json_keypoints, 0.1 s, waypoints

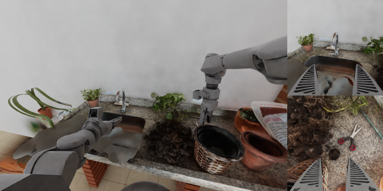R 321 -361 120, -9 -6 -99, 59 -81 0, 81. L 288 214 185, 92 -3 -40, -2 -100 1, 118. Base. Camera -237 23 608, 89 0 -46, 0 -100 1
{"right": {"points": [331.1, -353.3, 239.8, 291.1, -320.4, 120.4, 350.6, -401.7, 120.5]}, "left": {"points": [177.7, 217.0, 233.0, 286.3, 144.6, 186.4, 289.4, 283.1, 184.4]}, "base": [0.0, 0.0, 0.000]}

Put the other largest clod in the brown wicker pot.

{"right": {"points": [329.0, -354.5, 233.5, 288.5, -320.9, 114.3, 348.2, -403.1, 114.1]}, "left": {"points": [177.9, 215.9, 232.1, 286.5, 143.7, 185.4, 289.5, 282.1, 183.5]}, "base": [-0.2, -0.2, 0.000]}
